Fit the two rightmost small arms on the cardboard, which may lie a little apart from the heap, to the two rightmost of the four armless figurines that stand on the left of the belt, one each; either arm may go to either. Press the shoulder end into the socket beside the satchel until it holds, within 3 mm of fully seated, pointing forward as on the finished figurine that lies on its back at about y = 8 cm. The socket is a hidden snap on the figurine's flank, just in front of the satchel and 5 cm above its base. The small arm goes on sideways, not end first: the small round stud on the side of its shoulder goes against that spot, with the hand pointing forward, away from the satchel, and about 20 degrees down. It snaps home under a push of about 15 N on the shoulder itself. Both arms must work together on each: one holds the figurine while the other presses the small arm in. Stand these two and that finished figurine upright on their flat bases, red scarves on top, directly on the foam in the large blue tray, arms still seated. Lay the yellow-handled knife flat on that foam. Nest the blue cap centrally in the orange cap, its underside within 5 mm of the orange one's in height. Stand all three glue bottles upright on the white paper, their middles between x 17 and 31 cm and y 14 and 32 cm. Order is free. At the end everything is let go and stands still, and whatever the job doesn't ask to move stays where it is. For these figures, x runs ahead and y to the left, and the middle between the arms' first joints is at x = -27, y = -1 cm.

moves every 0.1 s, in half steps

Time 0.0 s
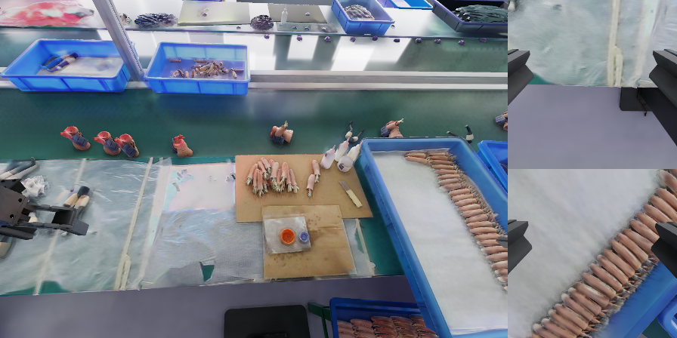C558 R647608282499596529570480568082e695563248 L414605274502600503600497508082e376560245

R502500500e504498496
R508504494498504502500e513496487
R520502493498510502500e525488473
R533502490496514502500e536476460
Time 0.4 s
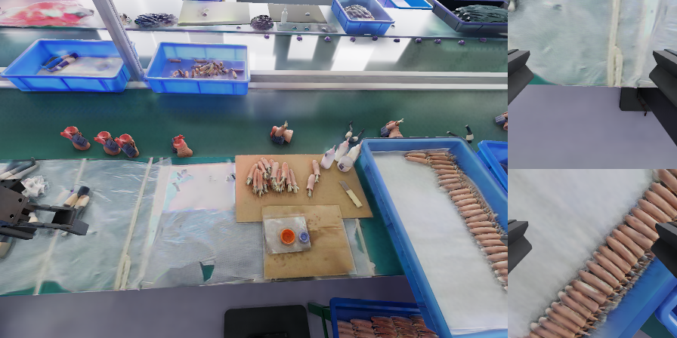C558 R650607283500596530573480565082e698560244 L414605274502600503600497508082e376560245

R542498492498516502500e547466448
R554492493500518502500e551452436
R562486493500520500500e553434433
R566480495500520496500e549414438
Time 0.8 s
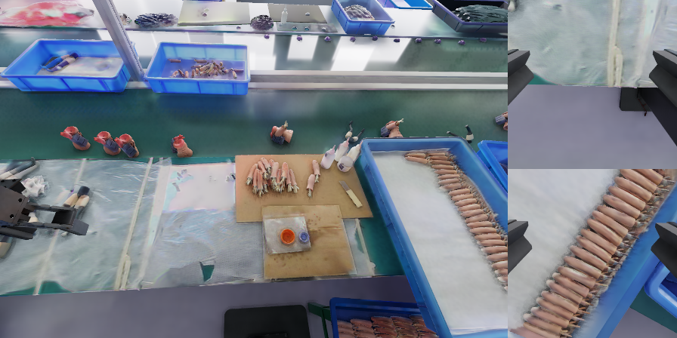C558 R661604283503595531581480555082e708548232 L414605274502600503600497508082e376560245

R566468505502516492500e541394444
R559456513504514490500e530378451
R549442526510510491500e516362459
R522440537510502491500e506314458
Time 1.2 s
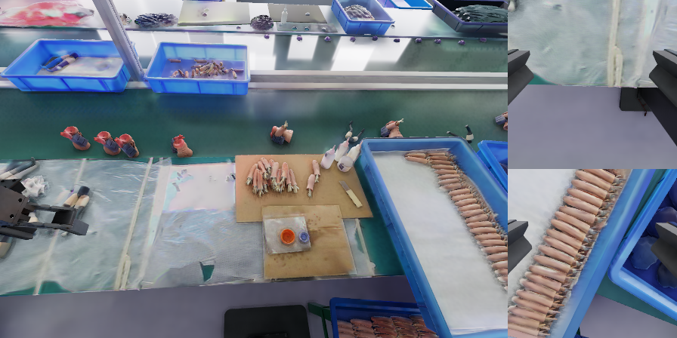C558 R670593288510592538584472547082e713526224 L414605274502600503600497508082e376560245

R516446533503496482500e478326497
R482454539503490486500e457352524
R450464544503484488500e440362543
R420480542498478490500e421376562
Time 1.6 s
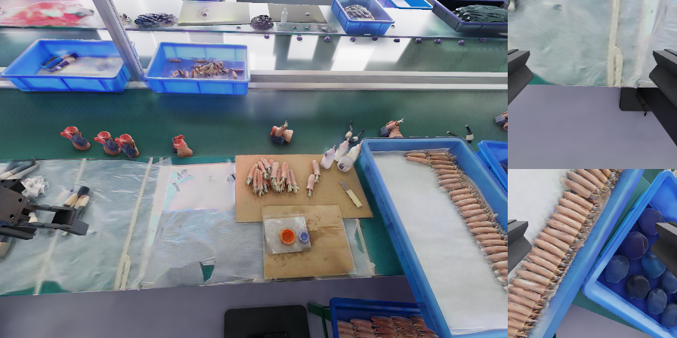C558 R664582298514589543576462553082e704494228 L414605274502600503600497508082e376560245

R392502533494472494500e406396577
R369524520492470498500e398420587
R354546501488468499500e389444595
R347562480482468503500e387466595
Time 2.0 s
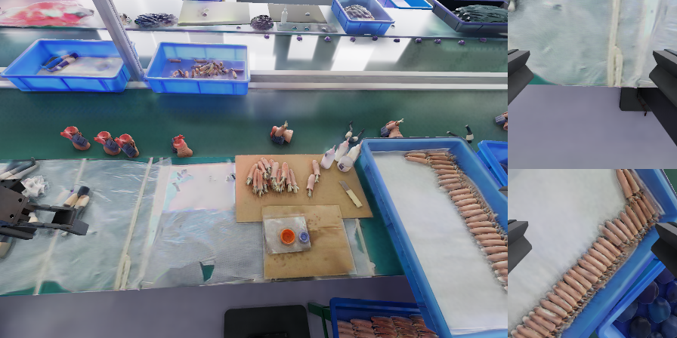C558 R635587302505591540561465571082e683478245 L414605274502600503600497508082e376560245

R348572458480470507500e392486587
R357576441478472509500e398502579
R369574431478476509500e408514570
R387566428480480509500e419522558
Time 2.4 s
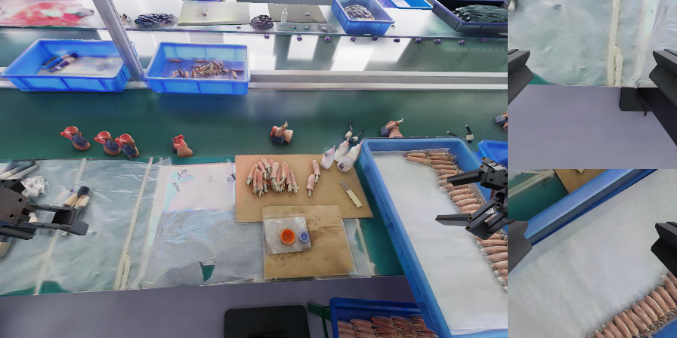C558 R605601291492596527547480586082e663477260 L414605274502600503600497508082e376560245

R411554432482484507500e438522545
R437538445486490505500e454520532
R464524464490494503500e475514519
R487512483494500502500e492506508
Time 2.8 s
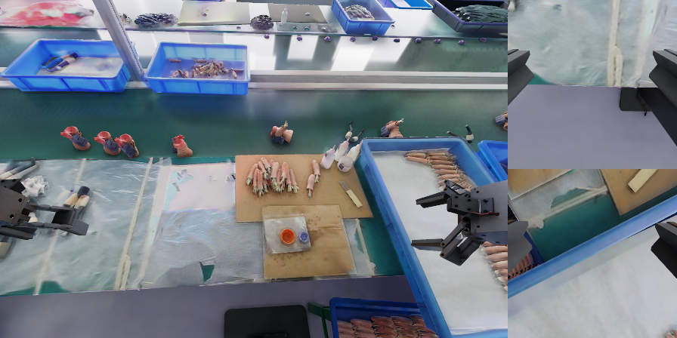C558 R594607282488598518541488591082e654480266 L414605274502600503600497508082e376560245

R496504494
hold
hold
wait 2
R490504503500498502500e498508506
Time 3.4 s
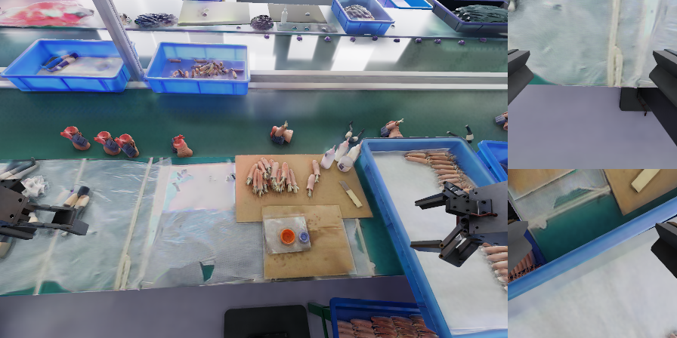C558 R593608282487598517541489591082e652481267 L414605274502600503600497508082e376560245

R465508514502488500500e481522521
R431516525504478498500e456544538
R399528525504472498500e437568551
R377538518502470500500e425590554
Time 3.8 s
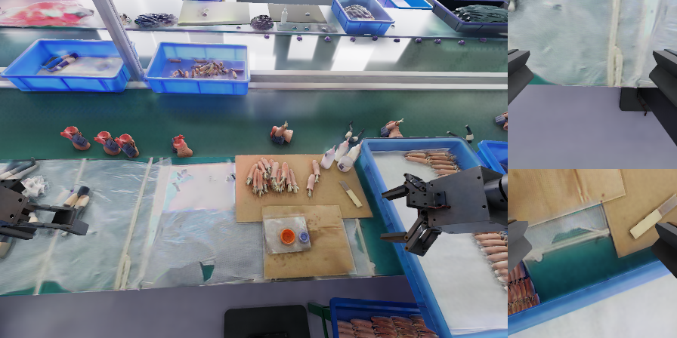C558 R575611288484597518525486596082e643492274 L414605274502600503600497508082e376560245

R368546503498472502500e421608550
R368554489492478504500e422620538
R379560476488484503500e425626526
R404560465484490501500e433620511
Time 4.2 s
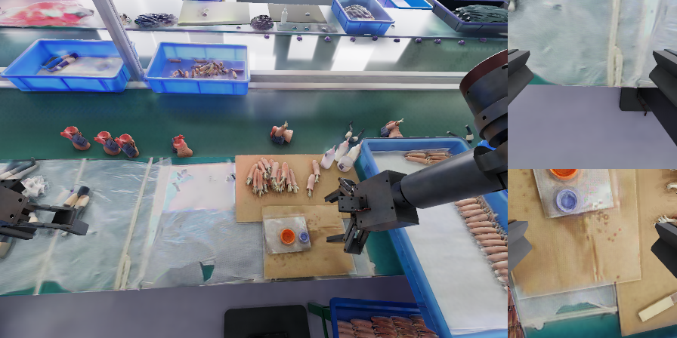C558 R548621287479597511509490599082e628514281 L414605274502600503600497508082e376560245

R426558460482494501500e446606499
R452548462484498499500e460582494
R475532471490500500500e478550495
R491514486e492520498
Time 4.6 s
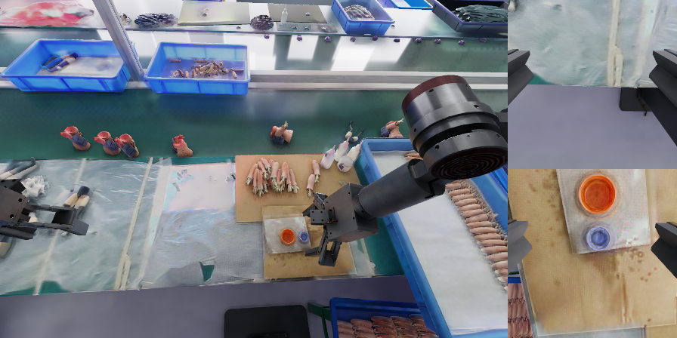C558 R539628281479598503507499600082e620529281 L414605274502600503600497508082e376560245

R500504496
hold
hold
hold
R504512504498500492460
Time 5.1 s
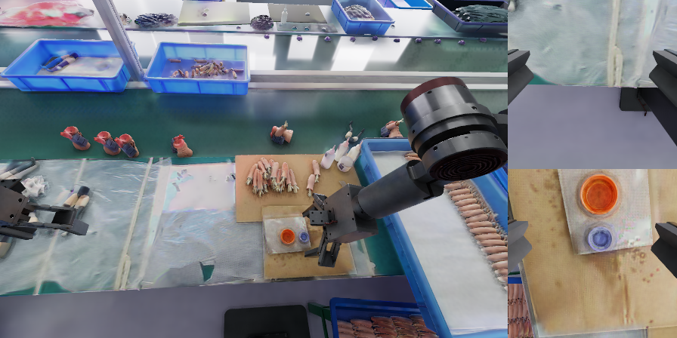C558 R540629281480598503507499600076e619530281 L414605274502600503600497508082e376560245

R506524506497498482460
R504526500497498482469
R502524498497498482489
R504526502499496480500
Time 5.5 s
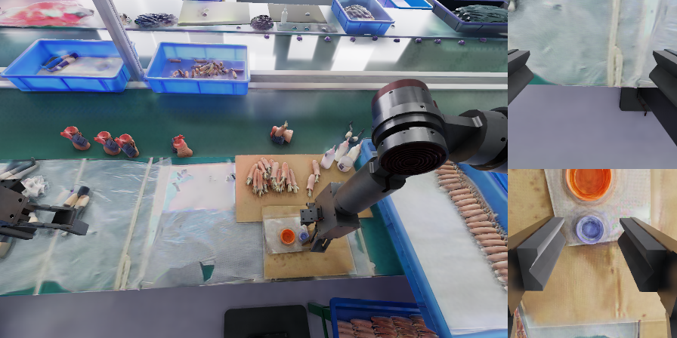C558 R541634284494600501505499600040e609532277 L414605274502600503600497508082e376560245

R502526500499498482500
R502526496498500492500
R504526494
R508524496
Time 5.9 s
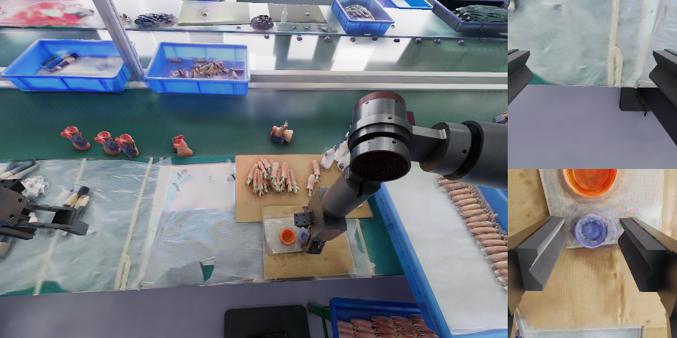C558 R542639283500600500505500600040e603535273 L414605274502600503600497508082e376560245

R506516498
R504510500
R504508500
R502504500500500500460
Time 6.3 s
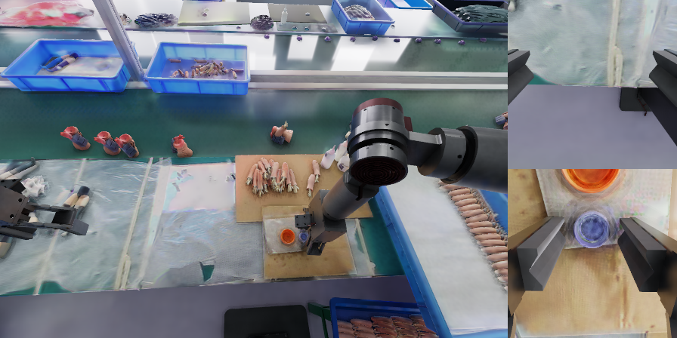C558 R543641283500600500505500600033e604536274 L414605274502600503600497508082e376560245

R500502500500500500460
R500500500500500500474
R500500500500500500480
R500500500500500500480
R500500500500500500480
R500458500
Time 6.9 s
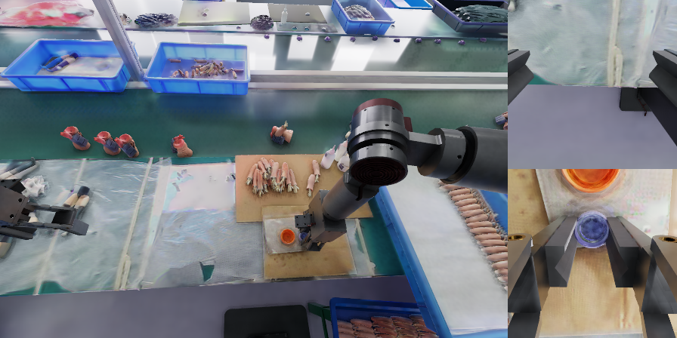C558 R543641283500600500505500600021e604536274 L414605274502600503600497508082e376560245

R500416500
R498440506e506476506
R500484506e502502502
hold
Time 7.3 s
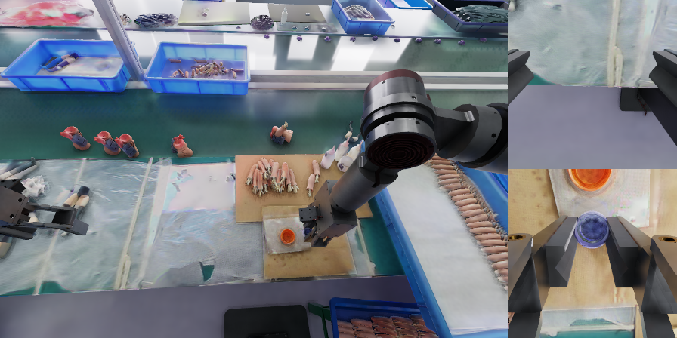C558 R543631283500600501505499600021e605532275 L414605274502600503600497508082e376560245

hold
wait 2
R492500502e494504496
R476500507502498502490e485512489
R457502510504498504490e475524483
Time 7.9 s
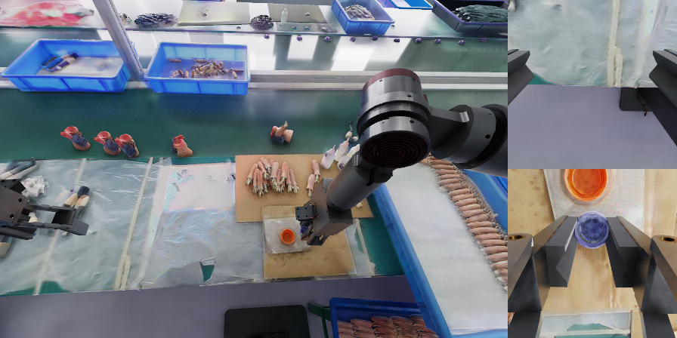C558 R539631285499600502504498600021e603534273 L414605274502600503600497508082e376560245

R451508510504500504490e465532476
R456514504e461534470
R468520496e462534468
R483524485496502498490e468530468
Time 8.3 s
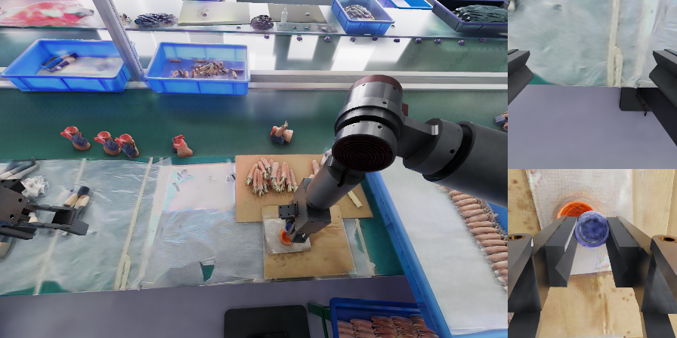C558 R531634286497600503504497600021e595540268 L414605274502600503600497508082e376560245

R493524480494502496490e471522473
R499518482496500496490e479514481
R500508490e491506490
R500502498
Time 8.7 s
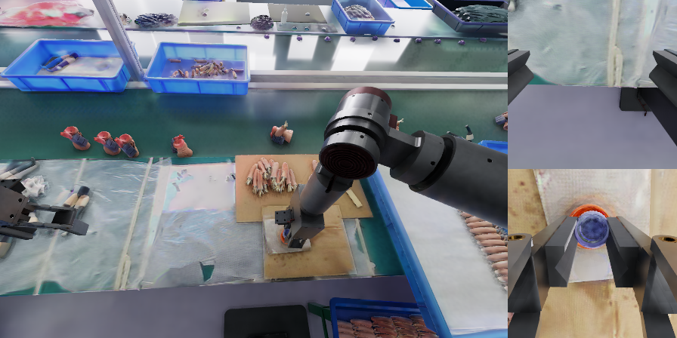C558 R531637284499600501504499600021e592543265 L414605274502600503600497508082e376560245

hold
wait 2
R500500498
R502500496
R504506496
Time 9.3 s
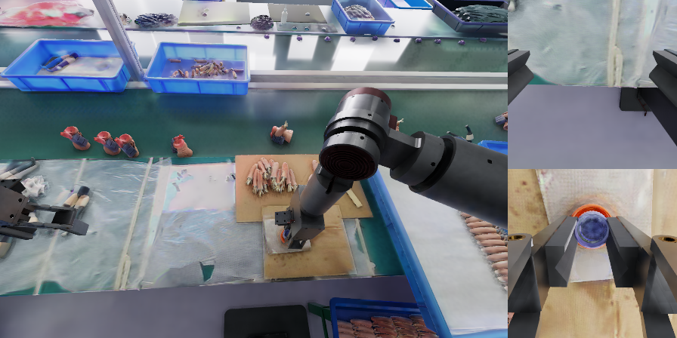C558 R531637283499600501504499600021e592543265 L414605274502600503600497508082e376560245

R502512498498502500490
R500510500
R500506500
R500504498500500500514
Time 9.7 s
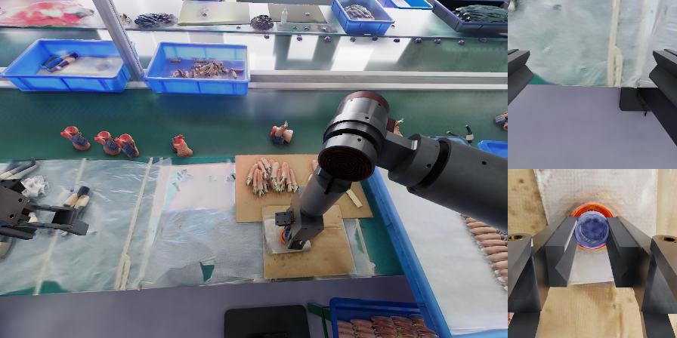C558 R531638283500600500505500600021e592544265 L414605274502600503600497508082e376560245

R500502500500500500512
R500500500500500500509
hold
hold
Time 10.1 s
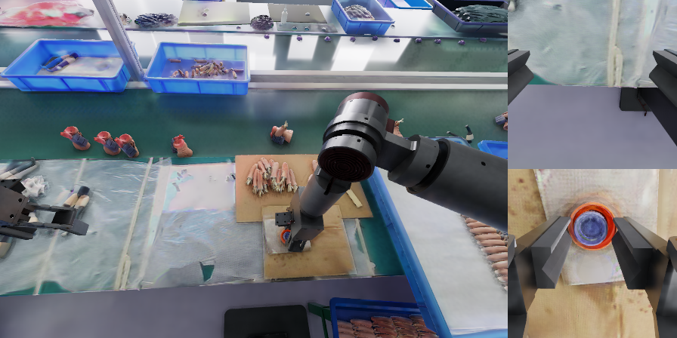C558 R531639283500600500505500600031e592543265 L414605274502600503600497508082e376560245

hold
R500454500
R500410500
R500428506502500500505
R500462506502500500505
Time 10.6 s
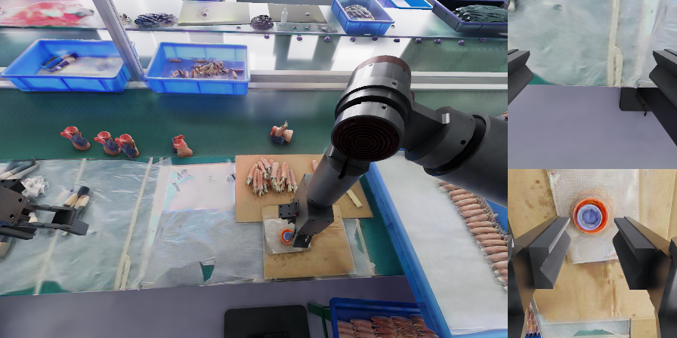C558 R532626283500600501505499600034e593539266 L414605274502600503600497508082e376560245

R500486502
hold
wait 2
R510502508500506500500e508502506
R534508538498522500500e529506521
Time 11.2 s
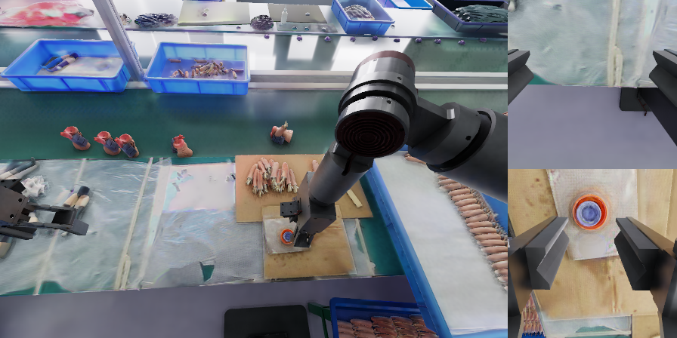C558 R533626285500600500509500600035e596539268 L414605274502600503600497508082e376560245

R567514571498540502500e558514539
R599518595500556502500e590518551
R629524607498566500500e608520551
R647526605500568498500e618520544
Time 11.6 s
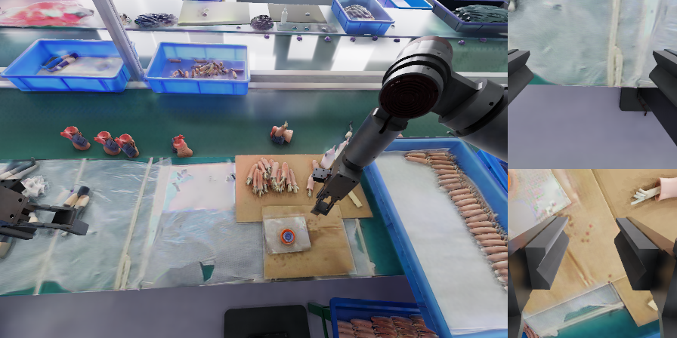C558 R555629304499600500551500586035e613541277 L414605274502600503600497508082e376560245

R654524592500566498500e620518534
R647520573500558498500e613512522
R622514552500546498500e589506512
R577508530500528498500e556504505
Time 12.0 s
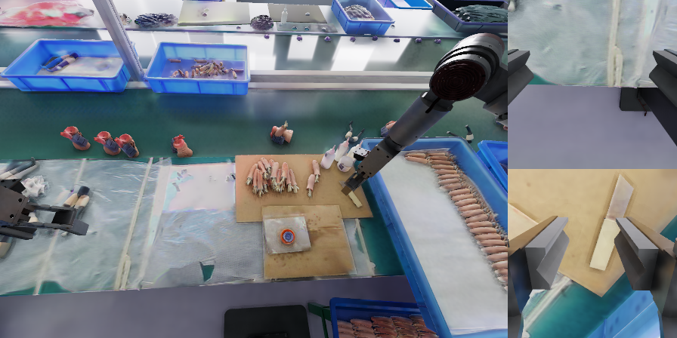C558 R581633318500600501580500561035e633544282 L414605274502600503600497508082e376560245

R529504511500510498500e520502501
R506502502
hold
hold
hold
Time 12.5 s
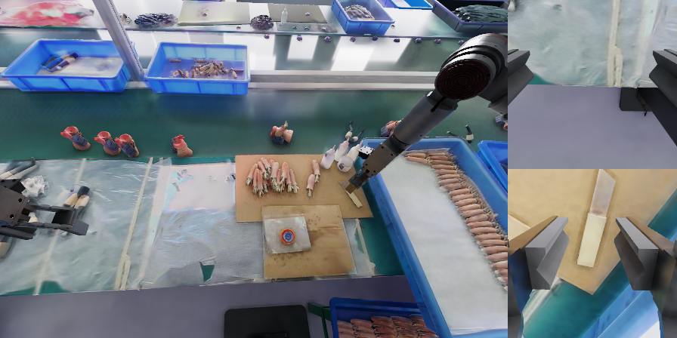C558 R583633319500600501581499559035e635544282 L414605274502600503600497508082e376560245

R504506492502490500470
R507512486502478500470
R509516486500474500482
R509516486500474500500
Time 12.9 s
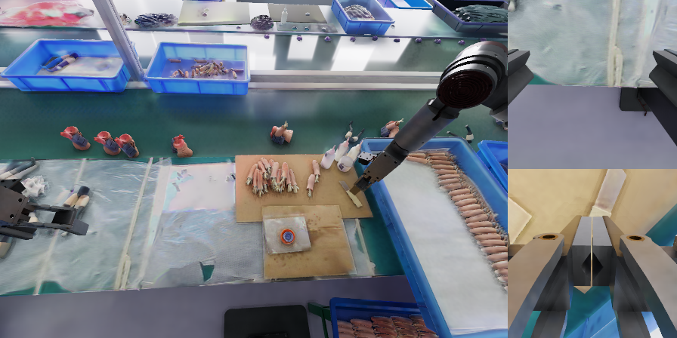C558 R584635316500600501571499571001e638546282 L414605274502600503600497508082e376560245

R509516486500476500505
R511516485500476500505
R506520490500486500505
R504524498500498500505
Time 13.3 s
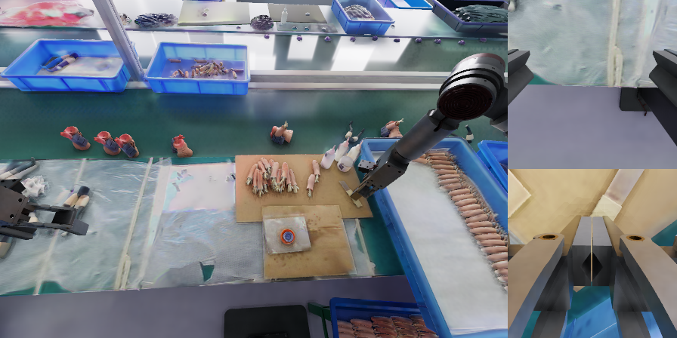C558 R585639314499600501560499580001e640547281 L414605274502600503600497508082e376560245

R500516500500500500505
R500508500500500500505
R500504500
R500504498
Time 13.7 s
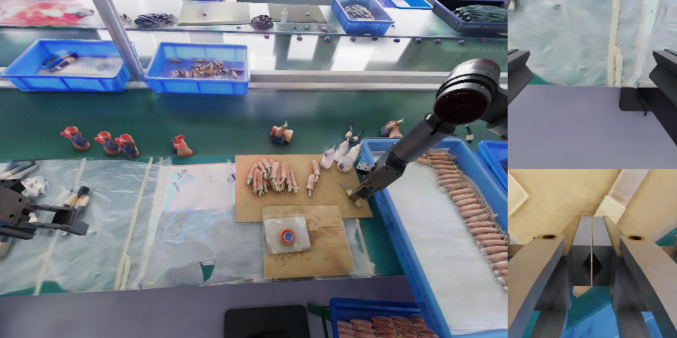C558 R585640314499600501560500580001e640548281 L414605274502600503600497508082e376560245

R500506498500500500505
R500504500
R500504500498500500505
R500504500500500498505
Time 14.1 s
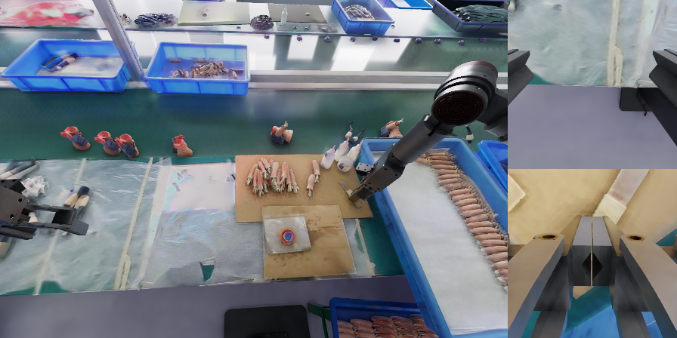C558 R585641314499600501560500580001e640549281 L414605274502600503600497508082e376560245

R490504500500500498505
R482504499
R476502497
R476502497
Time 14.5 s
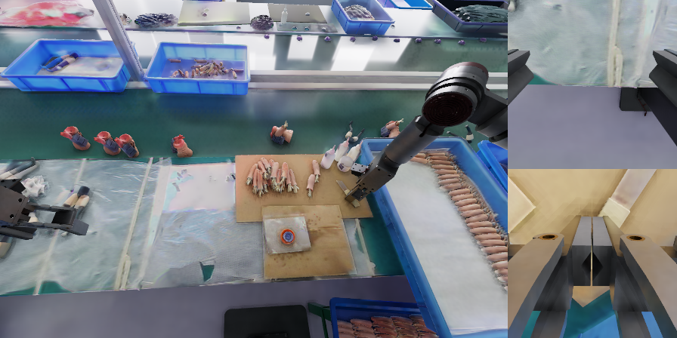C558 R582642314500600501560499580001e636549281 L414605274502600503600497508082e376560245

R484502499
R494500500
hold
R500484500
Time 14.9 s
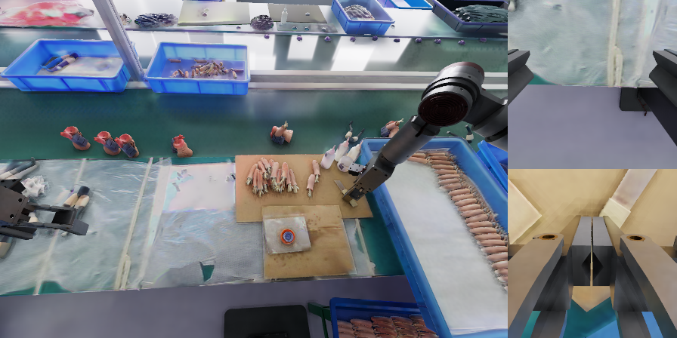C558 R581642313500600501560499580001e635549280 L414605274502600503600497508082e376560245

R500470500
R500478506500514500508
R498490510500530502508
R496496510500534500512
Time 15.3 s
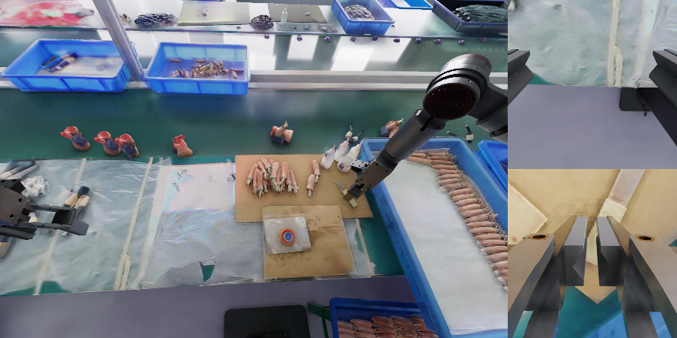C558 R580639314500600500572500570009e635548281 L414605274502600503600497508082e376560245

R498496510500532500509
R496494510500532500513
R497494512500532500509
R496492510500532500512
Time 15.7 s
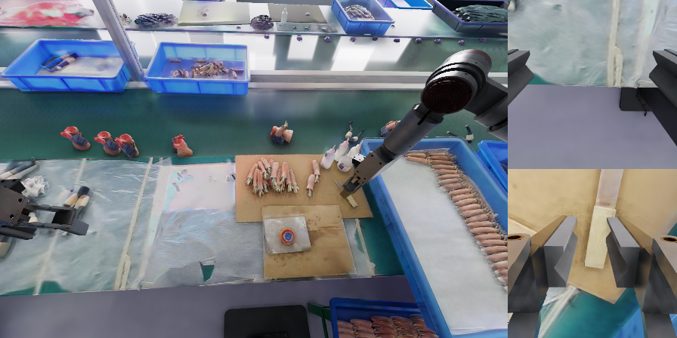C558 R580638316500600500587500549024e633547281 L414605274502600503600497508082e376560245

R498492510500534500509
R498496506500518500505
hold
hold
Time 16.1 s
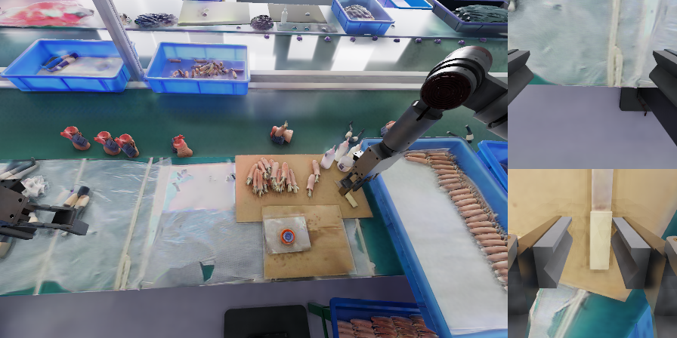C558 R579637317500600500592500539030e632547281 L414605274502600503600497508082e376560245

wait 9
R510504498
R518512499
R514522501
R506530500
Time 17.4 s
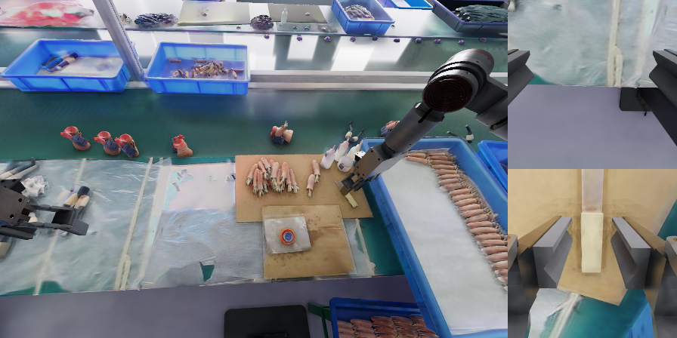C558 R581639318500600501592500539030e633547281 L414605274502600503600497508082e376560245

R502522498
R500510498
R500506500
R500506500
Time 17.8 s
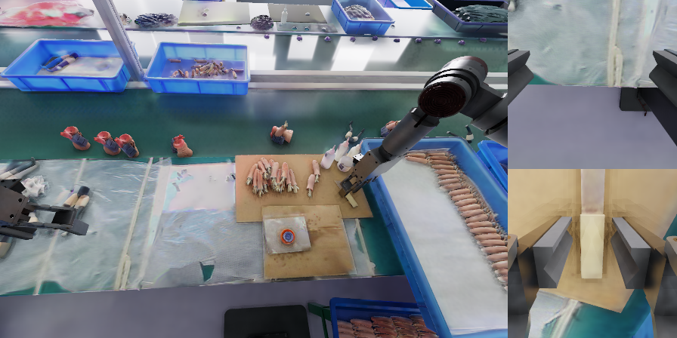C558 R581641318500600501592500539030e633549280 L414605274502600503600497508082e376560245

R500506500
R500504500
R500504498
R500506498500500500496
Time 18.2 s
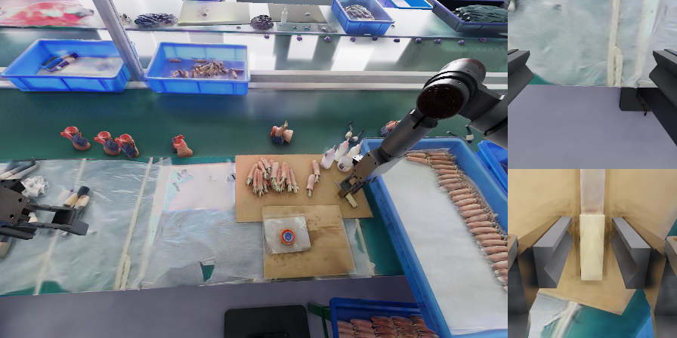C558 R581642318500600501592500539029e633549280 L414605274502600503600497508082e376560245

R500506500
R500504500500500500495
hold
R502502500500500500495
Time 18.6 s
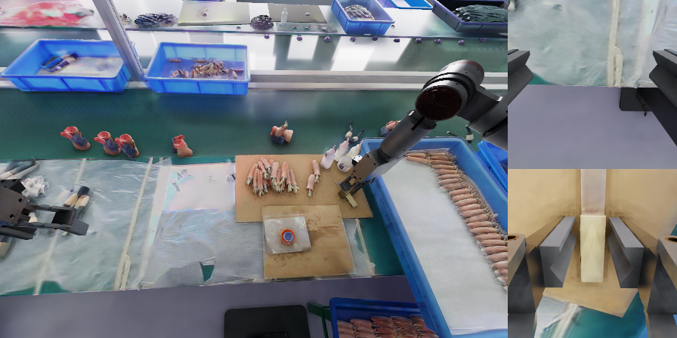C558 R581643318500600501592500539024e633549280 L414605274502600503600497508082e376560245

hold
hold
hold
hold
hold
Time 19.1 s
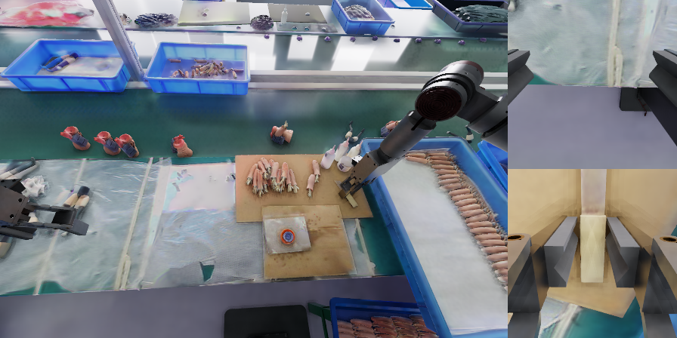C558 R581643318500600501592500539022e633550280 L414605274502600503600497508082e376560245

R500502500500500500478
R500504500500500500478
R498504500500500500482
R500502500500500500482
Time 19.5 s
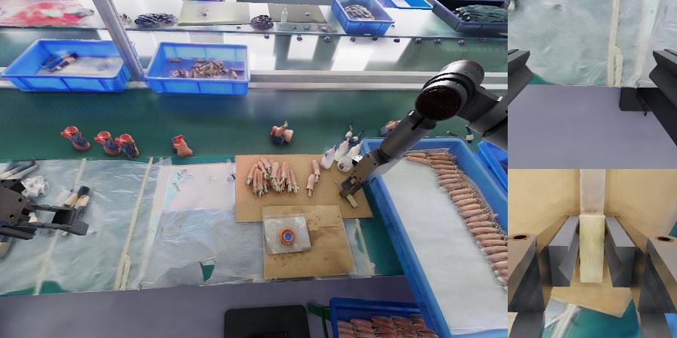C558 R581643318500600501592500538018e633549280 L414605274502600503600497508082e376560245

R500502500500500500482
R498454500
R498406500
R500388504
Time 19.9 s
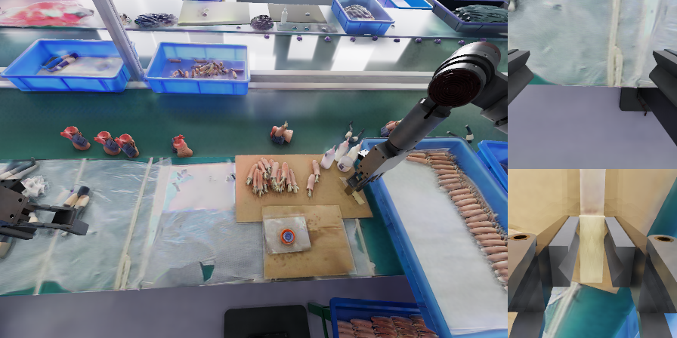C558 R582633317501600500592499538018e634545282 L414605274502600503600497508082e376560245

R500388504
R516406507
R532420508
R538426506
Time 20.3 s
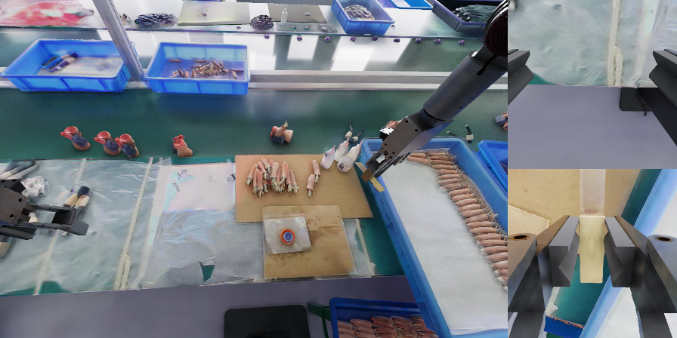C558 R586614317501600500592499539018e638535283 L414605274502600503600497508082e376560245

R538426506
R524456505
R508488502
R500502500
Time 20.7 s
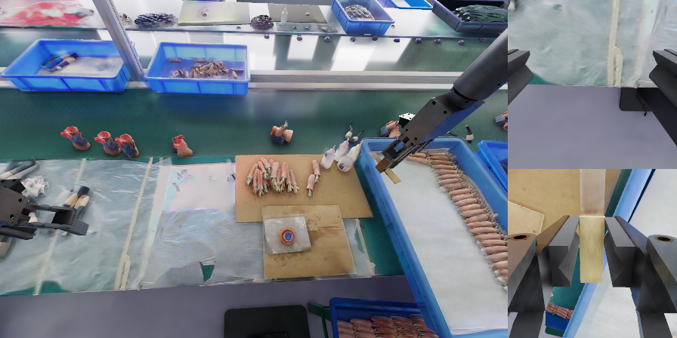C558 R590605318500600501592499538018e641531284 L414605274502600503600497508082e376560245

hold
hold
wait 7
R531528520500512502490e522514497
R609590561498538502490e573540490
